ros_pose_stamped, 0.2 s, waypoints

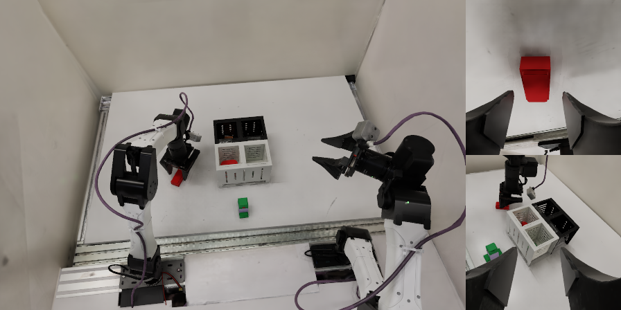R 183 -197 364, 61 79 -7, 78 -58 22, 51. L 338 222 39, -2 1 -100, -47 -88 0, 61. Camera -184 49 966, 53 -3 -85, -10 -100 -2
right_pose: {position: {x: 0.1826, y: -0.1966, z: 0.3635}, orientation: {x: -0.614, y: -0.396, z: -0.642, w: 0.231}}
right_gripper: {position: 0.0510}
left_pose: {position: {x: 0.3383, y: 0.2217, z: 0.0395}, orientation: {x: -0.970, y: 0.245, z: 0.013, w: 0.003}}
left_gripper: {position: 0.0609}

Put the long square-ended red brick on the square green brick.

right_pose: {position: {x: 0.1827, y: -0.1967, z: 0.3636}, orientation: {x: -0.614, y: -0.397, z: -0.642, w: 0.231}}
right_gripper: {position: 0.0521}
left_pose: {position: {x: 0.3402, y: 0.2224, z: 0.0303}, orientation: {x: -0.970, y: 0.242, z: 0.008, w: 0.003}}
left_gripper: {position: 0.0620}
